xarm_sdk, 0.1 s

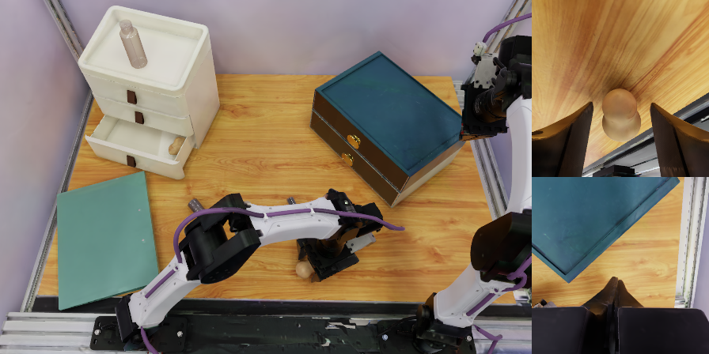R 363 -370 267, 48 -3 -88, -7 -100 0, 0. L 156 -67 18, 0 1 -100, -89 -46 0, 56. Camera -155 30 960, 51 1 -86, 2 -100 0
right.set_servo_cartesian([362.6, -370.3, 266.8, -179.8, -28.5, -3.8])
right.set_gripper_position(0)
left.set_servo_cartesian([156.0, -67.5, 18.5, -179.9, 0.7, -62.4])
left.set_gripper_position(553)

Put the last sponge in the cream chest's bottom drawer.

right.set_servo_cartesian([362.8, -370.4, 266.9, -179.8, -28.4, -3.8])
left.set_servo_cartesian([156.0, -68.6, 19.9, -180.1, 0.1, -63.3])
left.set_gripper_position(432)
